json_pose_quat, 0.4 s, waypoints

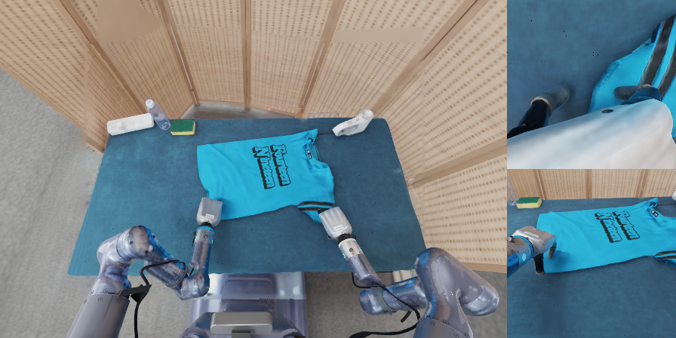R 323 -308 30, 1 0 -100, 98 20 1, 53, tips 13 84 135, 4 130 153, -5 80 82, -21 79 76, -36 78 70. L 352 138 27, 0 0 -100, 100 -5 0, 54, tips -9 84 134, 3 132 153, 12 75 84, 26 81 77, 40 82 66. Camera 227 -18 859, 37 0 -93, 2 -100 1
{"right": {"position": [0.323, -0.308, 0.030], "rotation": [0.005, 0.632, 0.775, 0.002], "gripper": 0.053, "thumb": [0.013, 0.084, 0.135], "index": [0.004, 0.130, 0.153], "middle": [-0.005, 0.080, 0.082], "ring": [-0.021, 0.079, 0.076], "little": [-0.036, 0.078, 0.070]}, "left": {"position": [0.352, 0.138, 0.027], "rotation": [0.000, -0.723, -0.691, 0.000], "gripper": 0.054, "thumb": [-0.009, 0.084, 0.134], "index": [0.003, 0.132, 0.153], "middle": [0.012, 0.075, 0.084], "ring": [0.026, 0.081, 0.077], "little": [0.040, 0.082, 0.066]}}

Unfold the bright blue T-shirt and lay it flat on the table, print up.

{"right": {"position": [0.325, -0.310, 0.028], "rotation": [0.000, 0.628, 0.778, 0.000], "gripper": 0.060}, "left": {"position": [0.350, 0.135, 0.026], "rotation": [-0.001, -0.719, -0.694, -0.003], "gripper": 0.060, "index": [0.003, 0.131, 0.153]}}
